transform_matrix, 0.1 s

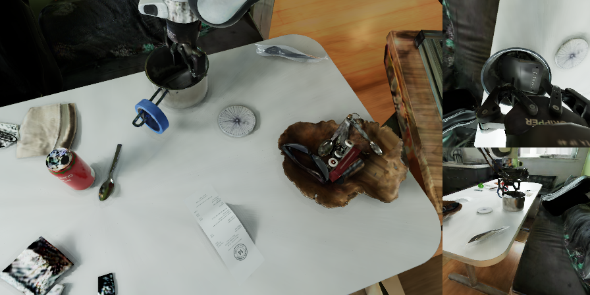R 783 9 102, 7 8 -99, -67 74 2, 74. Camera 640 525 680, 4 -46 -89, -100 -8 -1
matrix: -0.738 -0.672 0.066 0.783 -0.667 0.740 0.084 0.009 -0.106 0.018 -0.994 0.102; gripper: 0.074

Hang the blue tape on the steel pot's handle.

matrix: -0.740 -0.666 0.091 0.786 -0.661 0.746 0.087 0.011 -0.126 0.004 -0.992 0.083
